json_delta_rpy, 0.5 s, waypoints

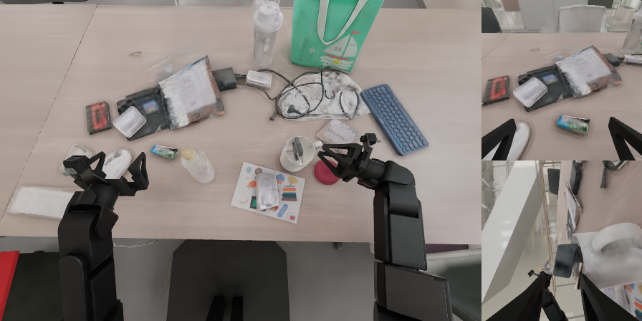R 478 -283 138, 48 86 -13, -13 -8 -99, 38. L 444 234 180, 94 0 -35, 0 -100 1, 99. Camera 304 -64 625, 29 1 -96, 1 -100 -1

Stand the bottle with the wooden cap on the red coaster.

{"right": {"position": {"x": -23.8, "y": -6.4, "z": 19.2}, "rotation": {"roll": -2.9, "pitch": -4.1, "yaw": 1.3}}, "left": {"position": {"x": 0.0, "y": 0.1, "z": 0.0}}}
